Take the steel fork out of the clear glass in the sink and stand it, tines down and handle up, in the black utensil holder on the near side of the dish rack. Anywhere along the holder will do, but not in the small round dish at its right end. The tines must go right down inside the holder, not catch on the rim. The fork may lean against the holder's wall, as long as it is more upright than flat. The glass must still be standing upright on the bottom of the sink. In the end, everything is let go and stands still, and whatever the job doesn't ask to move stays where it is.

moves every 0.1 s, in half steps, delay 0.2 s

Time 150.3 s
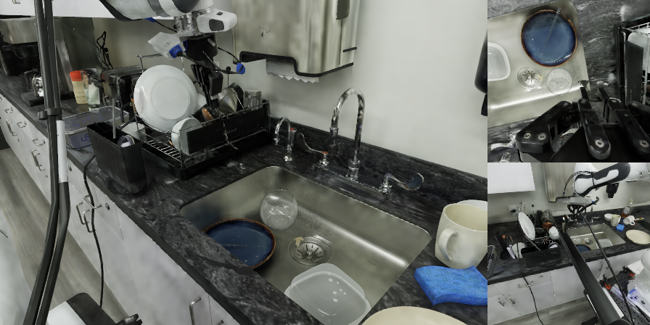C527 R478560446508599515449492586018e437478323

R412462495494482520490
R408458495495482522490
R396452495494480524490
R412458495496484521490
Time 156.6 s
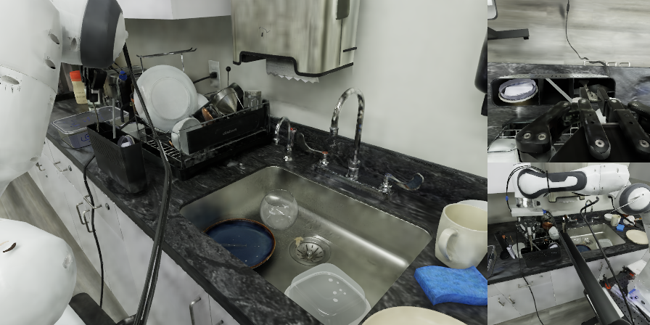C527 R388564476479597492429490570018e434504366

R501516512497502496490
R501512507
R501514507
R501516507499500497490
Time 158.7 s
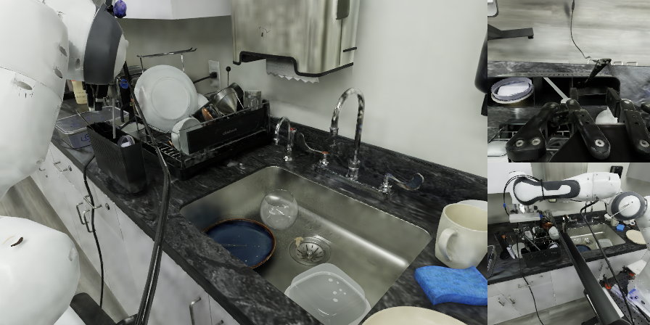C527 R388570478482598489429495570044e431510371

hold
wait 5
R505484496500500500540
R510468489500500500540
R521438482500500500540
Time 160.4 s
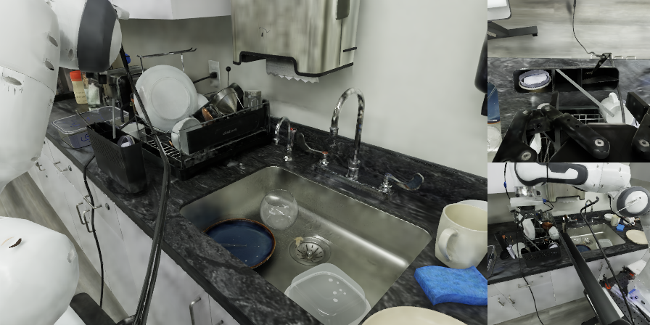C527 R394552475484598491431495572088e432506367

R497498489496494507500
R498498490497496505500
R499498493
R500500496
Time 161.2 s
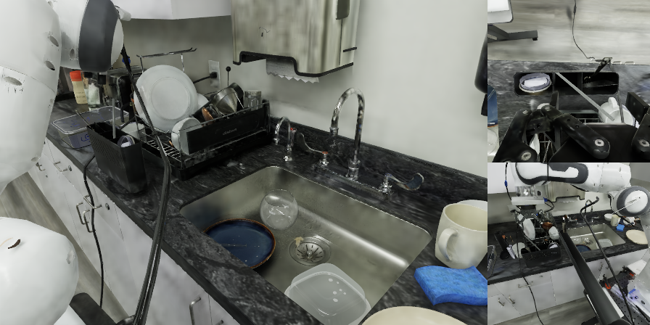C527 R394552473481598489429494570088e432505367

hold
hold
hold
hold
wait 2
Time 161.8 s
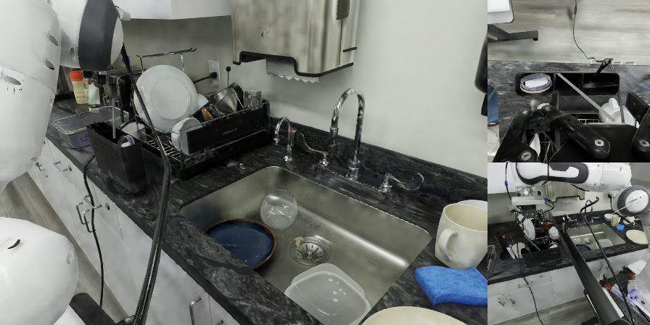C527 R394552473481598489429494570088e433505367

hold
hold
hold
hold
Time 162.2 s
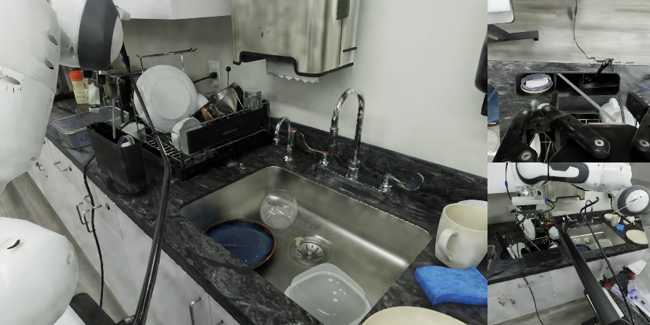C527 R394552473481598489429495570088e433505366

hold
hold
hold
hold
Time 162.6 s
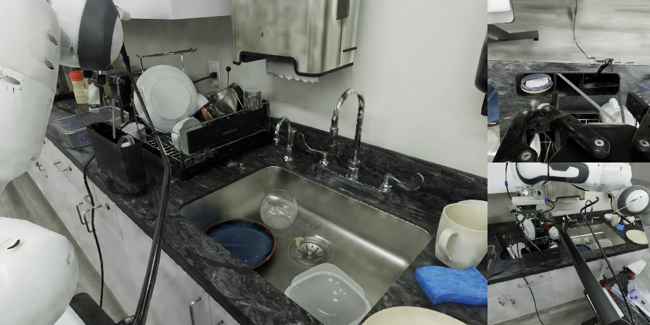C527 R394552473481598489429495570088e433505366

hold
hold
hold
hold
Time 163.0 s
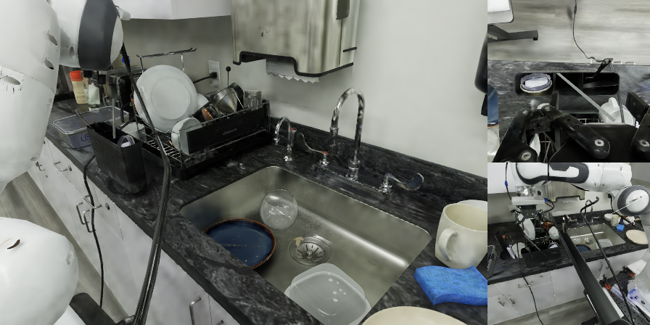C527 R394552473481598489429494570088e433505366

done
